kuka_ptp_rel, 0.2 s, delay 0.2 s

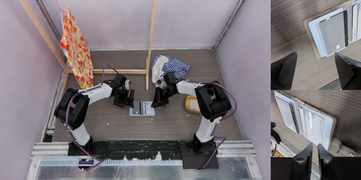R joints 22 105 55 -24 -36 27, 252 -76 38, -1 63 -77, 1 -77 -63, 11. L joints -31 99 56 -28 16 -21, 251 85 40, 13 -40 -91, -24 -90 36, 71. Camera -169 20 968, 50 1 -87, -1 -100 -2

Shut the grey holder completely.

R: GRIP(9.7)
L: PTP_REL {A1 -0.25, A2 2.42, A3 2.32, A4 -2.26, A5 -0.39, A6 -2.39}
L: GRIP(70.4)
